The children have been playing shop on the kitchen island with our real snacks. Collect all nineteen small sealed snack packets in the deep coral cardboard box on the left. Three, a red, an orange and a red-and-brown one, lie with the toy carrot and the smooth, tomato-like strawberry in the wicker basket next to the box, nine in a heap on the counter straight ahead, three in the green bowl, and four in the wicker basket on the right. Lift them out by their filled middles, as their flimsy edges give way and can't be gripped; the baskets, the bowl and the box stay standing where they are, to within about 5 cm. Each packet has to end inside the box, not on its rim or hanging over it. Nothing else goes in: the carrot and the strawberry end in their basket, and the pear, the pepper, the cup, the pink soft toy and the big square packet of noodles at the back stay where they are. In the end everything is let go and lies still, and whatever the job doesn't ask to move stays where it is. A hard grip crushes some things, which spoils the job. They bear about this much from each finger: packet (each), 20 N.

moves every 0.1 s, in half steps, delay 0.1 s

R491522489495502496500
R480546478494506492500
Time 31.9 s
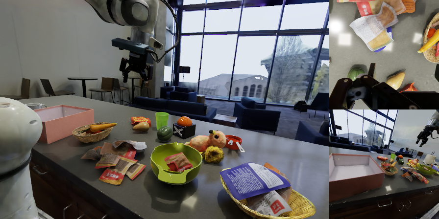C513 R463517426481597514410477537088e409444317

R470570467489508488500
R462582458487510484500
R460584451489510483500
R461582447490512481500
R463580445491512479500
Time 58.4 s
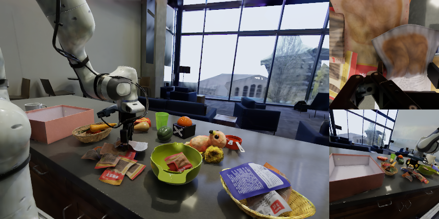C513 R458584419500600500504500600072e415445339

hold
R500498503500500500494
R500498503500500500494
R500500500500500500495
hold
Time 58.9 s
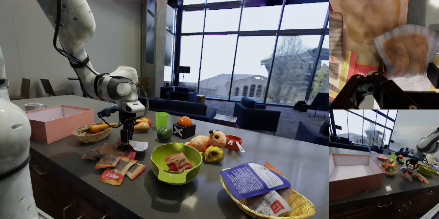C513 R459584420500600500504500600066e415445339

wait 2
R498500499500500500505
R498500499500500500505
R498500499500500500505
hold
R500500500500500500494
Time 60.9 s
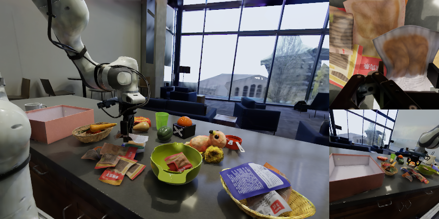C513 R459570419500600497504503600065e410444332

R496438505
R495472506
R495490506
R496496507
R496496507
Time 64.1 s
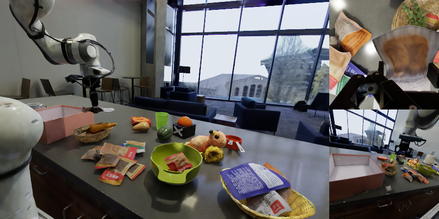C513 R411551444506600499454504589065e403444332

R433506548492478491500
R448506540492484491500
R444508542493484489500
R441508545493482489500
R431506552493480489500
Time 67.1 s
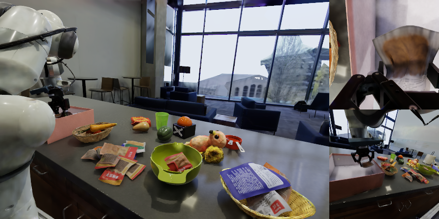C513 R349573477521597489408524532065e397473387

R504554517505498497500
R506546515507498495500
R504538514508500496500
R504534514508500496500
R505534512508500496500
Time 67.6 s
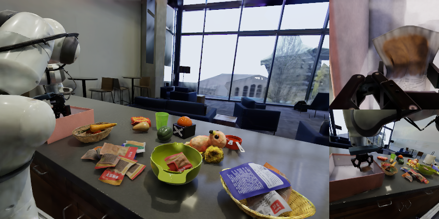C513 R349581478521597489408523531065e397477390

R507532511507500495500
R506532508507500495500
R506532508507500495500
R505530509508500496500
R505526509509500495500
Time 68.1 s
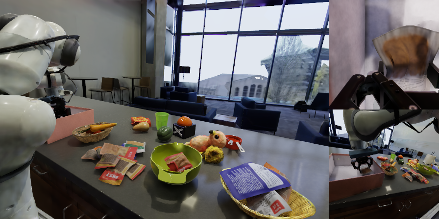C513 R349585478521597489408523530065e397478391

R506520508509502495500
R505516507507502495500
R505512507507502495500
R505510507507502495500
R506510508507502495500
R506510508507502495500
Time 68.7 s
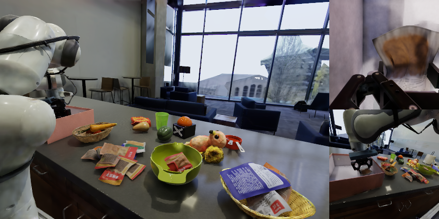C513 R349586478521597489408524530065e396479391

R505510507507502495500
R503508503
R501504498
hold
hold
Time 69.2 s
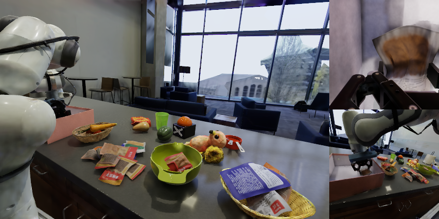C513 R350588479523597492408525532065e396479392

R503496500
R503496500
R503496500
R501496498
R501496498
R501496498
R501496498
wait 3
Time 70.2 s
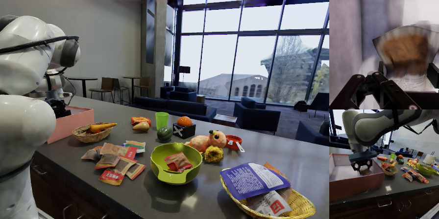C513 R350588479523597492408525532065e396479391

hold
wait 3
R500498500499500502516
R500498500499500502516
R497488500499500502514
R496480502499500502505
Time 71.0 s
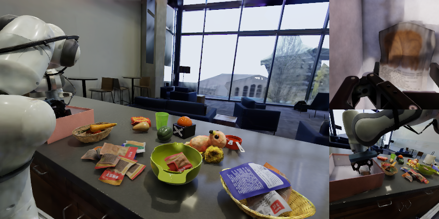C513 R350587479523597492408525532082e396478391

R497456500
R498432496
R503396490
R504368483
R518356466495498506500
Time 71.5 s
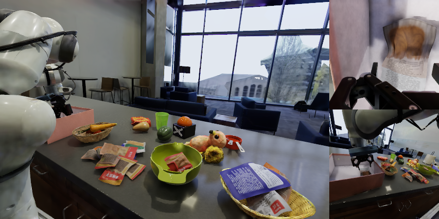C513 R351575480525597494409525533082e397473386

R534354450495496512500
R554394436494494513500
R570434420495494512500
R575466414494494510500
R552488429495494509500
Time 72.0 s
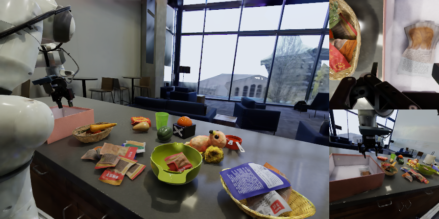C513 R361555472520598494408521532082e402460374

R549498429498494509500
R548502430499492510500
R553502424501492511500
R544500438501494511500
R548496436502494510500
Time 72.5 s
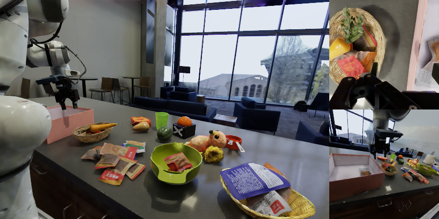C513 R372555461517598494406518530082e405452360

R550496435502494510500
R556496430501492511500
R545494444502494510500
R548494443502494510500
R549494442504492511500
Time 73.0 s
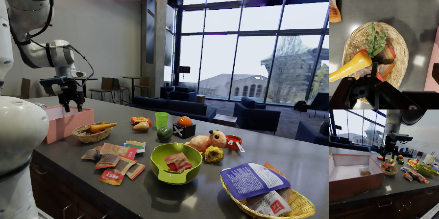C513 R384556450514599494405515529082e404447346

R553496437504492511500
R542494449504492508500
R544492448504492508500
R545492446505492509500
R552494442504492511500
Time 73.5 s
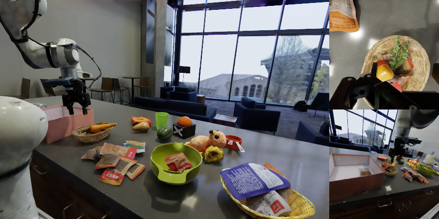C513 R395556440510599495404511527082e402444333

R543494452505494509500
R545492452505492509500
R545492449505492509500
R552494444505492509500
R540494458506492508500
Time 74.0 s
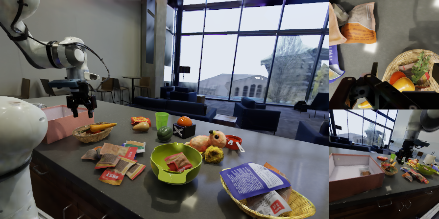C513 R406556429506600495404507526082e401444322

R543492458506492508500
R546492455505492509500
R554492448505492509500
R543492461505492509500
R543492458506492508500
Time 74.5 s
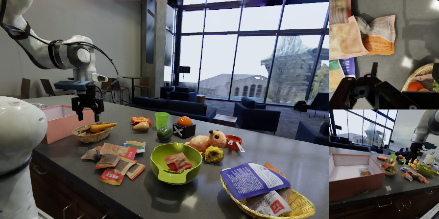C513 R418557418502600497403503524082e400445311

R546490455506492508500
R555490450505492509500
R545490462505492507500
R547490459505492507500
R551492454504492508500
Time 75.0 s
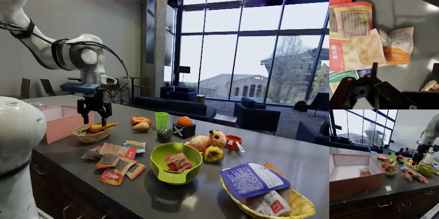C513 R428558409498600499403498523082e399448302

R561492446502492507500
R551490454500492506500
R554500454502492504500
R557512454500492503500
R562522451500492503500
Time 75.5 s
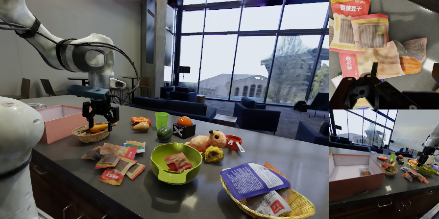C513 R437560400492600501403492521082e398449297

R555518460502492501500
R546524473503492500500
R538526485503492497500
R533528491501492496500
R529526496501494496500
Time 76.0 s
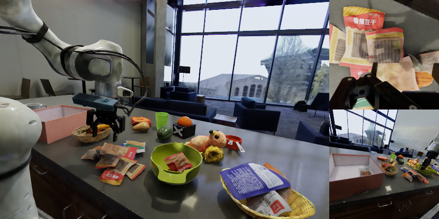C513 R443566392489599502403489520082e398450296

R530522499500494497500
R530516502500494497500
R531514503498494496500
R530512504498494496500
R530512504498494496500
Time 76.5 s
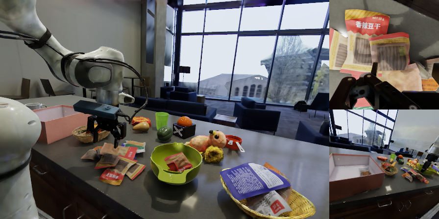C513 R444571391489599502403489519082e398449298

R529512503500494497500
R527506505498496496500
R526500506
R525496508498496496500
R524494509498496496500
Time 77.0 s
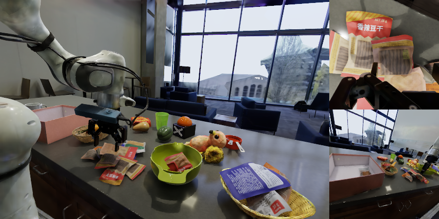C513 R445573390489599502403488519082e399448299

R524494509500494494500
R524494509500494494500
R521494510
R516494509
R511494509
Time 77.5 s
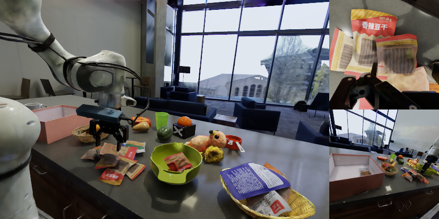C513 R447573390491600502402490517082e399448300

R505496507
hold
hold
hold
hold
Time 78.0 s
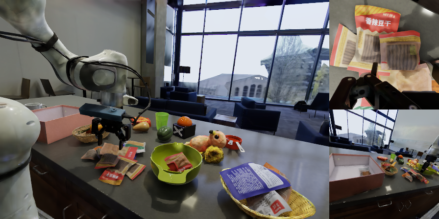C513 R448572391491600502402491516082e400448302

hold
hold
hold
hold
hold
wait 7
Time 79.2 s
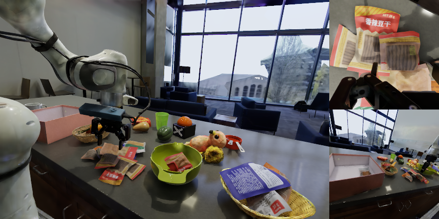C513 R448572391491600502402491516082e400448301

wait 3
R498508499
R497514497500502497500
R496518499
R496522502500502494500
R499524504501502493500
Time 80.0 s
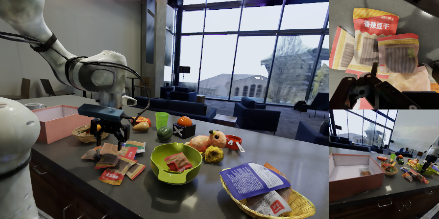C513 R447573390491600501402491517082e400448301

R500526506501500490500
R503526505499500492500
R506528505499500492500
R509530505501500493500
R509530505501500493500
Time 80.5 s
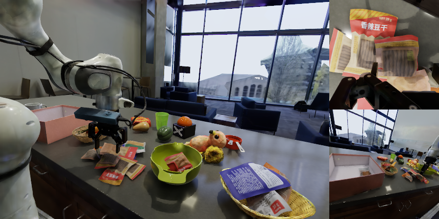C513 R445576390494600501402494517082e399447303

R509532505499500492500
R509530505499500492500
R509530505499500492500
R509530505499500492500
R509530505501500493500
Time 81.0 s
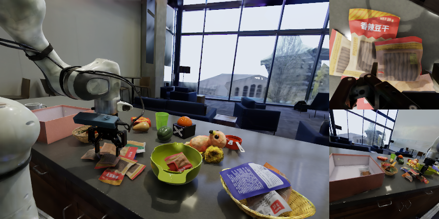C513 R446580390497600500402497518082e400446306

R509530505501500493500
R509526505
R509526505
R508526506
R508528506
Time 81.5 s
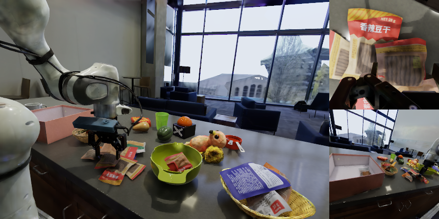C513 R446583390498600500402498518082e402446309

R506530505
R506528505
R506522505
R506516505
R506512505
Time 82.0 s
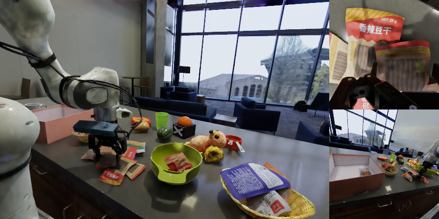C513 R446586390499600500402499518082e403445312

R508508506
R505508504
R503506503
R502504501
hold
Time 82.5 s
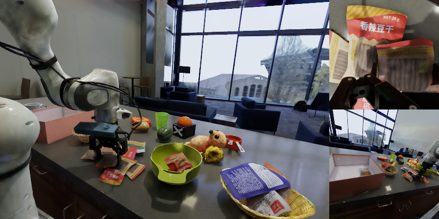C513 R447587391500600500402500518082e404444314

hold
hold
R499498502500500500492
R499498502500500500492
R499498502500500500493
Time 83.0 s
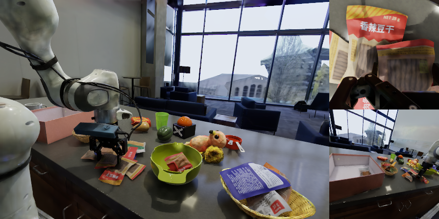C513 R447587391500600501402500518073e404444314

hold
hold
hold
R498500499499500502506
R498500499499500502506
R498500499499500502505
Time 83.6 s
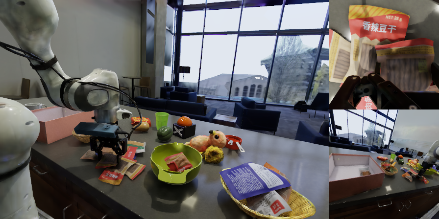C513 R447587391500600501402500518079e404444314

hold
R498500499499500502493
R498498499499500502493
R500498500500500500494
hold
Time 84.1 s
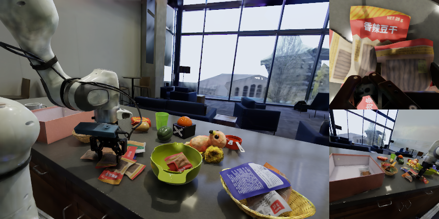C513 R447587391500600500402500518072e404444314

hold
hold
R498500499500500500505
R498500499500500500505
hold
hold
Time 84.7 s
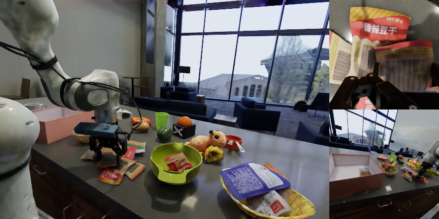C513 R447587390500600500402500518077e404444314

R500498503500500500494
R500500503500500500494
R500500503500500500495
hold
hold
